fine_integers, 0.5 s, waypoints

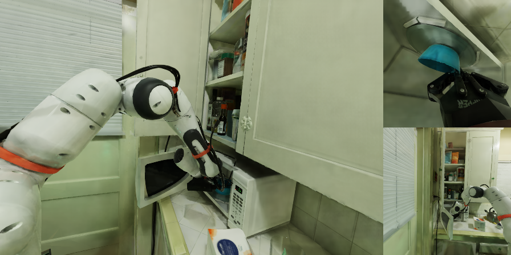R 772 75 95, 82 -5 -57, -16 94 -30, 7. Camera 53 -404 503, 71 69 -13, 70 -71 7
77222,7470,9492,-3471,21665,-2496,711

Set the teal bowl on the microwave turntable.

77356,7598,8908,-3588,21725,-2496,0
